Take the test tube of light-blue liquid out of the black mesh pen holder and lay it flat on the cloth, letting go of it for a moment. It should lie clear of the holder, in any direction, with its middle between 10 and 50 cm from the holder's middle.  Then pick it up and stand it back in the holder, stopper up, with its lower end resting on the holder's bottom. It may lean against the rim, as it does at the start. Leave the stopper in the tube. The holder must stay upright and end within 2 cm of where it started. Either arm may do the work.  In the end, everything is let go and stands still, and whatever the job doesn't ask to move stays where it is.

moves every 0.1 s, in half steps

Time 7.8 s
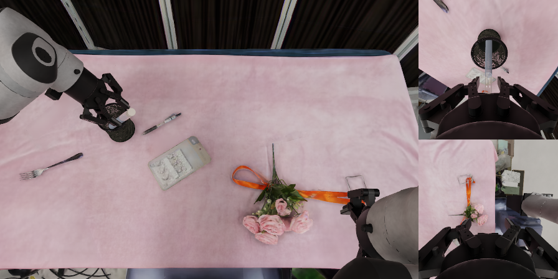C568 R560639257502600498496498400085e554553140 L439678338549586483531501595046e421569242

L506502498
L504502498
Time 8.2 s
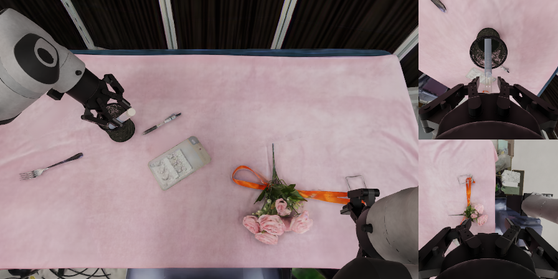C568 R560639257502600498496498400085e554553140 L440679338549586483532500595046e422569242

hold
hold
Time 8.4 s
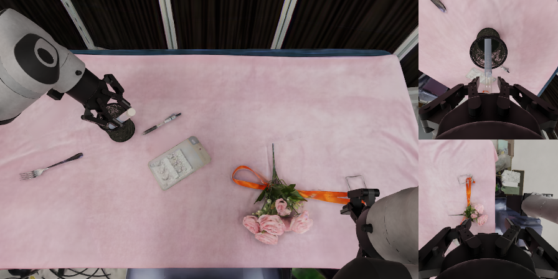C568 R560639257502600498496498400085e554553140 L440679338549586483533500595046e422569242

L498500500498500500460
L498500500498500500460
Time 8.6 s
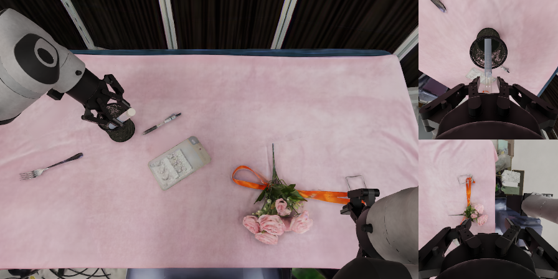C568 R560639257502600498496498400085e554553140 L440679338549586483533500595035e422569242

L498500500498500500460
L498500500498500500472
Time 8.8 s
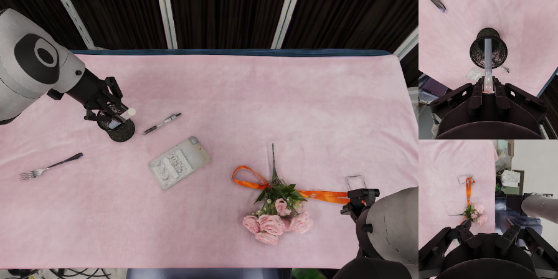C568 R560639257502600498496498400085e554553140 L440679338549586483533500595019e422569242

L498500500498500500482
L498500500498500500481
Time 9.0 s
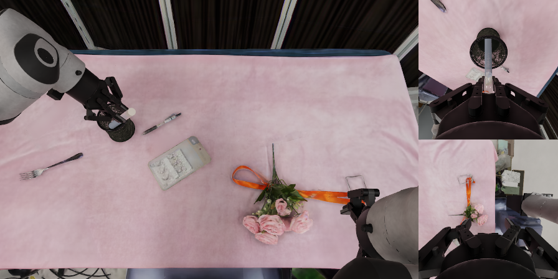C568 R560639257502600498496498400085e554553140 L440679338549586483533500595019e422569242

L500500500498500500481
hold
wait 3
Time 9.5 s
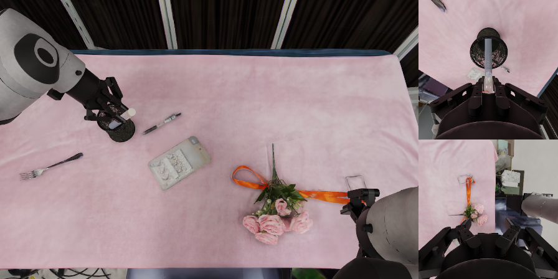C568 R560639257502600498496498400085e554553140 L440679338549586483533500594019e422569242

L500488500
L504476500
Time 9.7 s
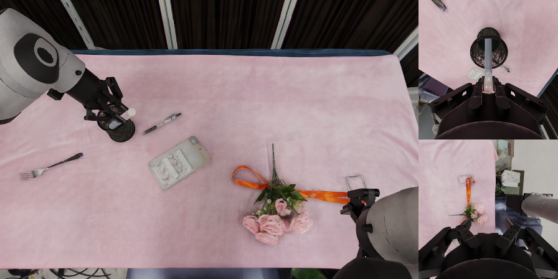C568 R560639257502600498496498400085e554553140 L440679338549585482533501594019e422570242

L512442497
L520410495
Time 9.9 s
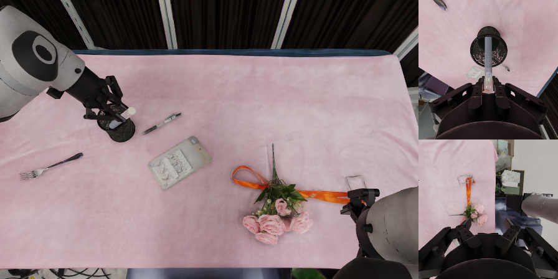C568 R560639257502600498496498400085e554553140 L440676338549585482533501594019e422569242

L530380490
L539358484
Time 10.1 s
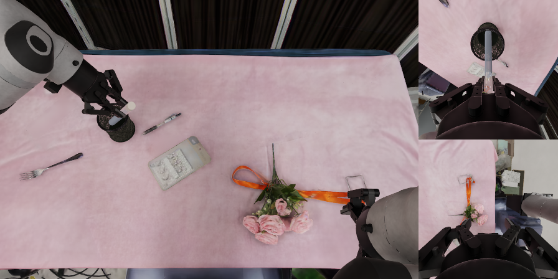C568 R560639257502600498496498400085e554553140 L442669338550585481533502594019e423567240

L559378483507502512490
L573406484509506520490
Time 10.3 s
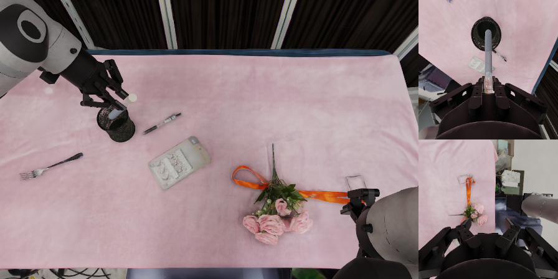C568 R560639257502600498496498400085e554553140 L447659338549585482533500594019e425564237

L563444485509508520490
L569480484512514529490
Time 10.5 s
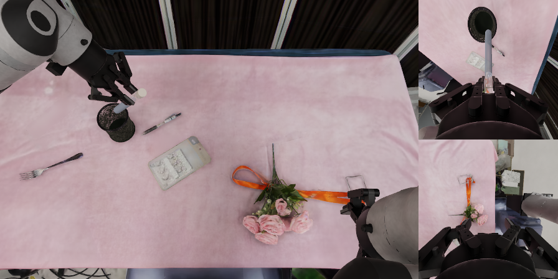C568 R560639257502600498496498400085e554553140 L453655338545588483536500593019e428562235

L568504489514518537490
L548510490514514531490
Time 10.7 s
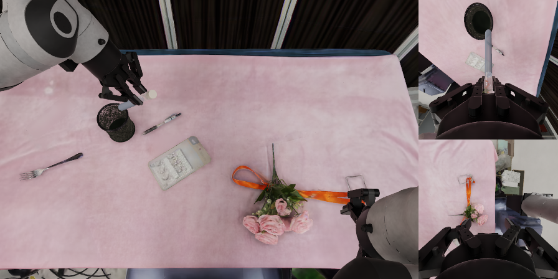C568 R560639257502600498496498400085e554553140 L459655338538591483540501592019e430562234

L556512491516514533490
L558514493520516535490
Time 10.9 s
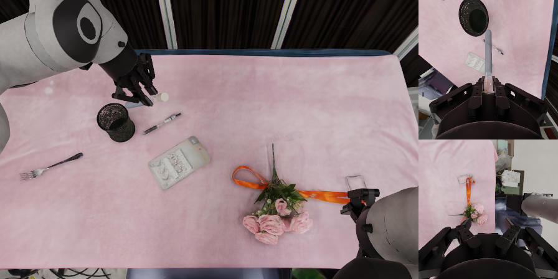C568 R560639257502600498496498400085e554553140 L464657339531594484543501590019e433562234

L544512494518514531490
L556516495520516531490
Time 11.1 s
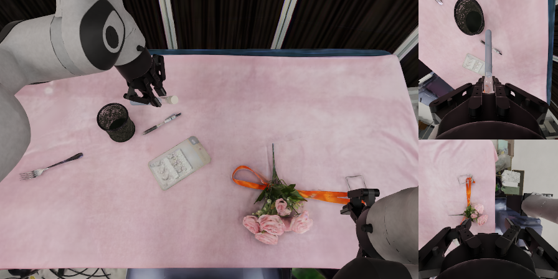C568 R560639257502600498496498400085e554553140 L468658339525596485546501589019e435562234

L560520497522516533490
L554522499522516531490
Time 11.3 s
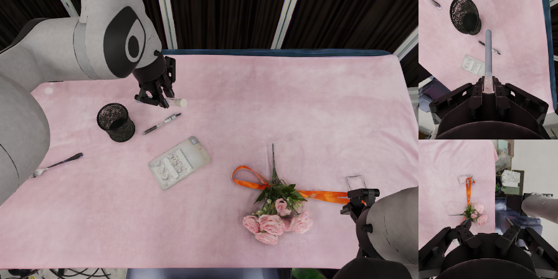C568 R560639257502600498496498400085e554553140 L474661339516598489550502586019e439562234

L562530503521516529490
L564536507521518529490
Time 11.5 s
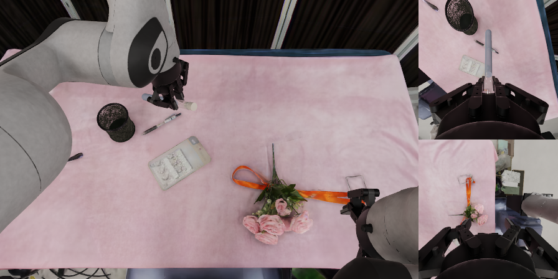C568 R560639257502600498496498400085e554553140 L479663339509599492554502584019e442562234

L561540511521516529490
L565546513523518529490
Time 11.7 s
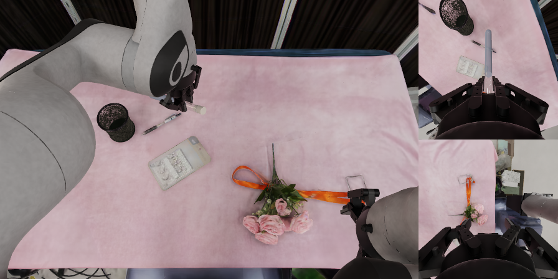C568 R560639257502600498496498400085e554553140 L483665339504600495556502583019e444563234

L567550517525518529490
L563548519525518527490
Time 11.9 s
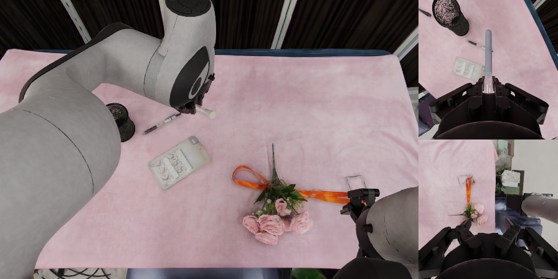C568 R560639257502600498496498400085e554553140 L490670339495600501560502580019e449565235

L563550519527518527490
L561552523527518527490
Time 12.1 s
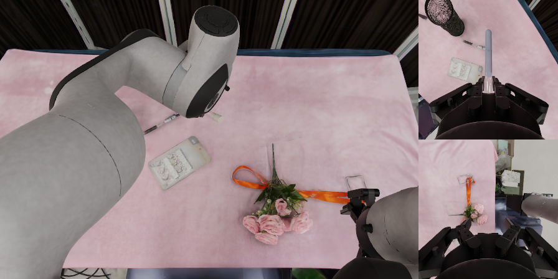C568 R560639257502600498496498400085e554553140 L495675340489599507564502577019e452567236

L557546523527518525490
L557552525525518523490
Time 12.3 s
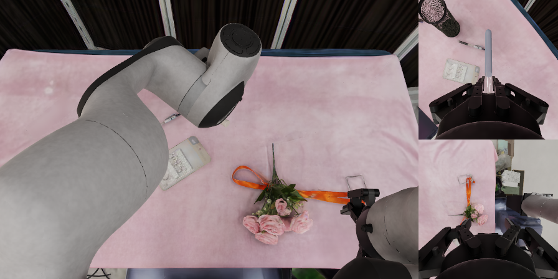C568 R560639257502600498496498400085e554553140 L499679340483598512567502575019e456569237

L559556527525518521490
L560558529525518519490
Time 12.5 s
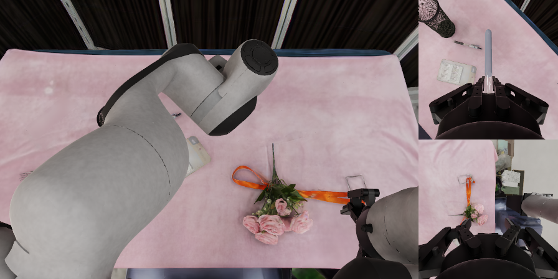C568 R560639257502600498496498400085e554553140 L504684340478596517569503572019e460572238

L554562529523514515490
L545560528519512511490
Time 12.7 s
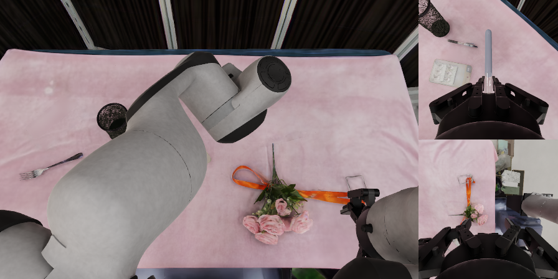C568 R560639257502600498496498400085e554553140 L508690341475595521571503570019e464575239

L537552526516510507490
L529540527514508505490
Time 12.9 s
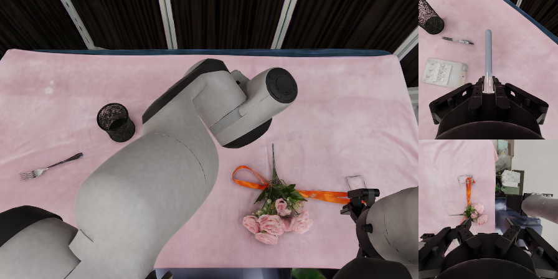C568 R560639257502600498496498400085e554553140 L510695341474594524572503569019e467579241

L523528525512506505490
L517520523512506503490
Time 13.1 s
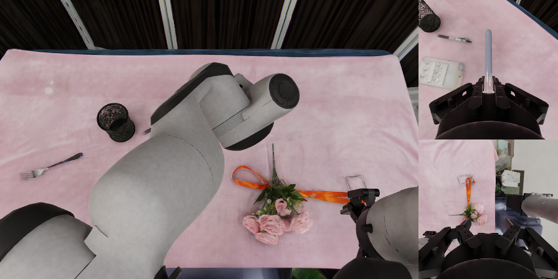C568 R560639257502600498496498400085e554553140 L511698342473593525572503569019e469581241

L515514521510506501490
L513510519510506501490
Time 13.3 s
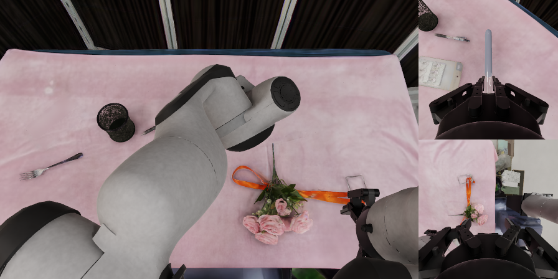C568 R560639257502600498496498400085e554553140 L512700342473593525573503569019e470583242

L511508517508504502490
L511508515508504502490
